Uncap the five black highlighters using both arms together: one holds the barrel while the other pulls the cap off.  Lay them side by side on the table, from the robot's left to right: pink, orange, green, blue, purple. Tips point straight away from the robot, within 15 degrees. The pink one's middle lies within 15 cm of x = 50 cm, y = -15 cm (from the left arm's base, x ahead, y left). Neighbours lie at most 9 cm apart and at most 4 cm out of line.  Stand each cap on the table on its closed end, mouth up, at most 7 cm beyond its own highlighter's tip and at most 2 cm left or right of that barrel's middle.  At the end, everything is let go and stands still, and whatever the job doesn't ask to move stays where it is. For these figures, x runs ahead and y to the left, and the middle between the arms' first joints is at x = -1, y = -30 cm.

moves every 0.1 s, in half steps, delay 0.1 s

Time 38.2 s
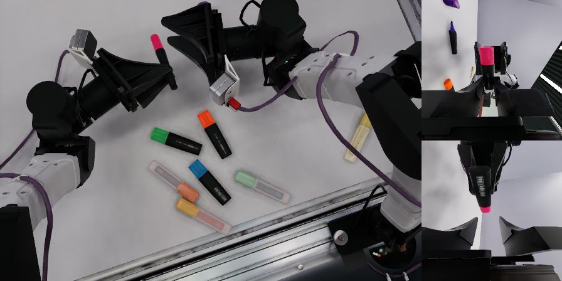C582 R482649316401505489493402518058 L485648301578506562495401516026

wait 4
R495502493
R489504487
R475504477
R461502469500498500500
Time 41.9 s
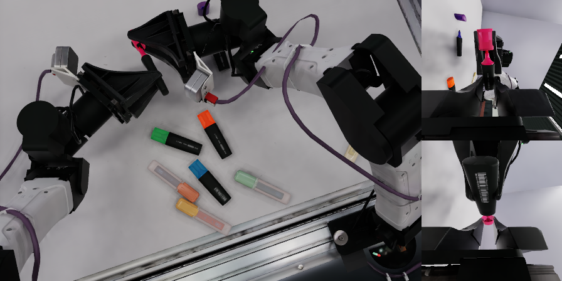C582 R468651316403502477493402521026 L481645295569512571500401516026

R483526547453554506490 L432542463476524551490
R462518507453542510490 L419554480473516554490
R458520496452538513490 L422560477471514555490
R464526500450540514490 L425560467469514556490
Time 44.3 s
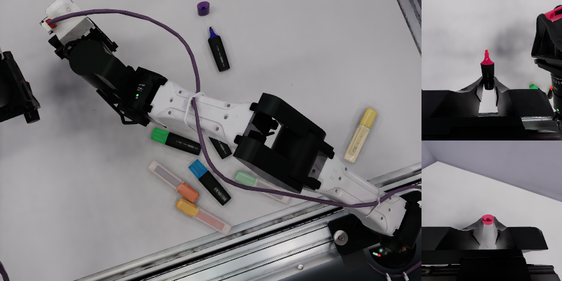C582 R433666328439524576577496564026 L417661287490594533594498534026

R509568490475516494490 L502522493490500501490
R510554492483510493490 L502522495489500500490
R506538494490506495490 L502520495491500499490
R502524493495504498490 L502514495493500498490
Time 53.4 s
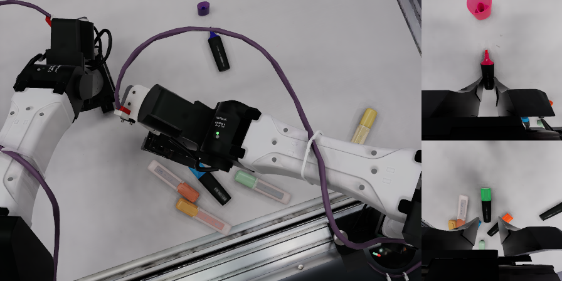C582 R487671274457589514535502594051 L446683297489595530595500532026

R498496501
R498504501501500502507 L499498498498500501524
R496514499501498502507 L499498498498500501524
R494536496500498500506 L502498499500500500522
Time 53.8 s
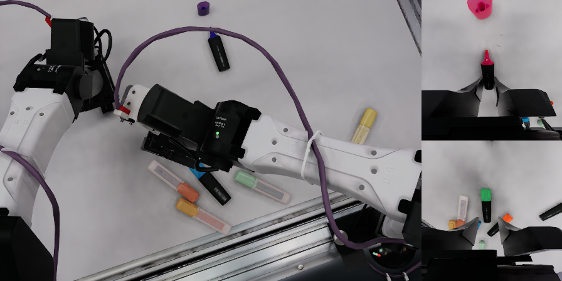C582 R487671274457589514535502594055 L445683296488595529595501533037

R495556491 L505498507
R496564489 L505488507
R497558491 L505478507
R494534494 L505448507
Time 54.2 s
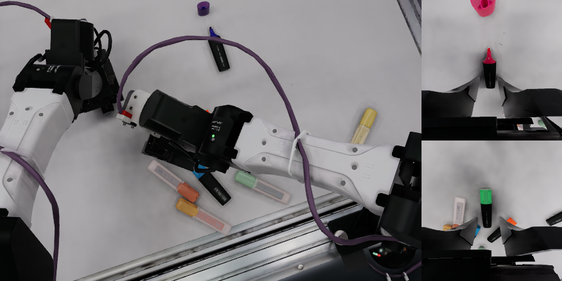C582 R487678273458590513535502594058 L445683295488595528594502533049

R491514499 L505418509
R493504498 L505414515506502498500
R497504497501498502492 L506402528514502497500
R501506496500498500492 L506404530514502497500
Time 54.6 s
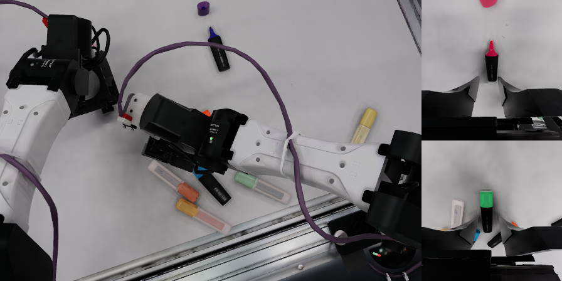C582 R485681274456589514534502594057 L445678293487596524594504533049

R502506495500498500494 L507424525512502498500
R502506495 L505442526512502498500
R504506494 L504458524512502498500
R502504495 L504466522512502498500
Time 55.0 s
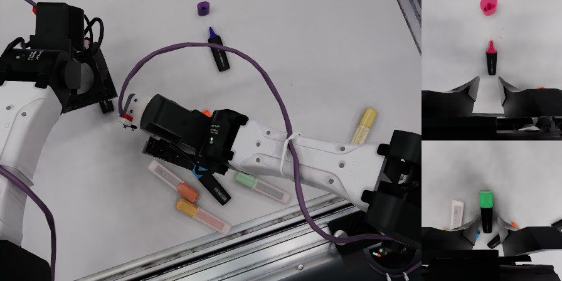C582 R485681274456589514534502594050 L445672293487596523594504533049

R502504495499498498460 L489456523519508500500
R502504495499498498460 L474448522527514503500
R504504494499498498471 L462438518535526509500
R504504494499500498485 L452434519543534512500
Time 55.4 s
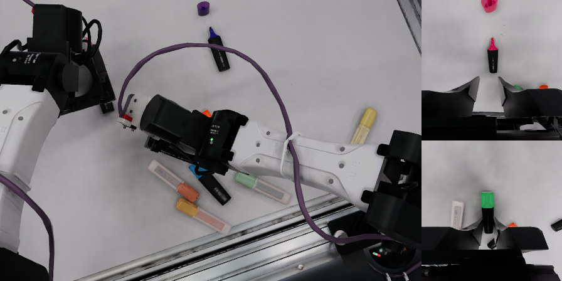C582 R485681274456588514534502594027 L443669290487596526596505529049

R505504496499500498485 L454436531548542517500
R505504496499500498485 L462438543554546519500
R505492496 L473442550554548521500
R505482496 L481444554556550520500
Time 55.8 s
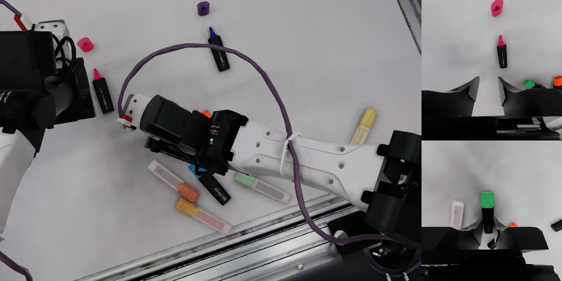C582 R485681274456588514534502594027 L436664287486590541599509512049

R505452496 L487442558556548520500
R505422496 L490442561556546520500
R505414496 L492444562548538517500
R498396505491506510490 L497442563550540516500
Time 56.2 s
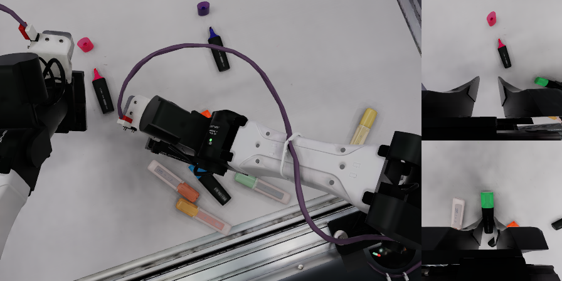C582 R487680272459591512533502594027 L434661288489582557598517494049

R491386516484512521490 L500440559551542518500
R488394526475520530490 L502440554554546519500
R487406536469526537490 L506436553556548520500
R488420543463530539490 L509430561561550521508
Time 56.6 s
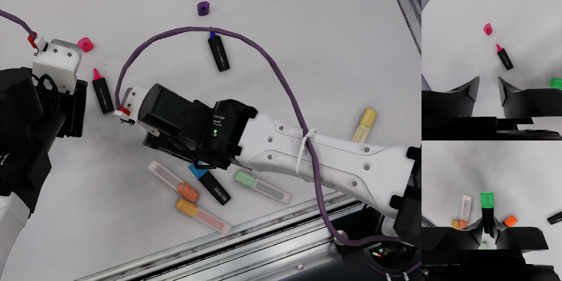C582 R486672273455589507536511593027 L434660289494574567595524482049

R482428540460530542490 L513430559563550522508
R477430536459530546490 L517428560563550522506
R473428533460528548490 L521426558563552522500
R473428533460528548490 L523422560564552524500
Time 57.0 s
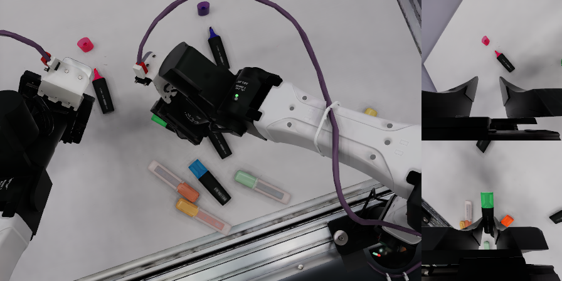C582 R487668279444583499546533582027 L435659291504563578588535467056

R473426533462528548490 L525420557564552524500
R472424535462528549490 L530422553564552524500
R475424537462528549490 L533422552564554524500
R476422538462528549490 L536424549564554524500
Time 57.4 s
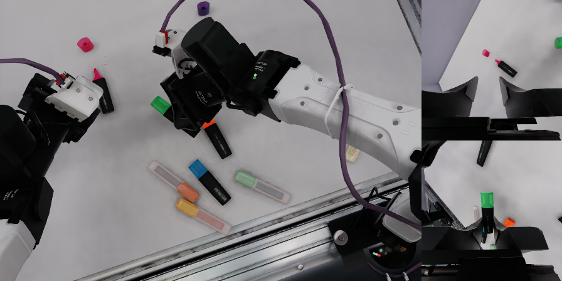C582 R486666284431572493551555566027 L437657295517549585576549457056

R474418541462528549490 L538430548562554525500
R475418543462528549490 L541442545560552525500
R475422543462526549490 L546452541557552524500
R478426544462526549490 L549456536557552524500
